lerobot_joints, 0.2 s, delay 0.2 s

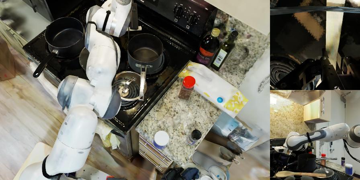R joints -5 57 26 -58 -6 127 -108, 825 203 11, 22 31 -92, -83 -44 -34, 21. Camera 77 -267 1003, 40 19 -89, 40 -92 -1
{"j1.pos": -4.6, "j2.pos": 56.7, "j3.pos": 26.1, "j4.pos": -57.7, "j5.pos": -6.1, "j6.pos": 127.0, "j7.pos": -107.7, "grip.pos": 24}

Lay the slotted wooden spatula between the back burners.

{"j1.pos": -4.4, "j2.pos": 56.6, "j3.pos": 26.1, "j4.pos": -57.6, "j5.pos": -6.2, "j6.pos": 127.8, "j7.pos": -109.4, "grip.pos": 0}
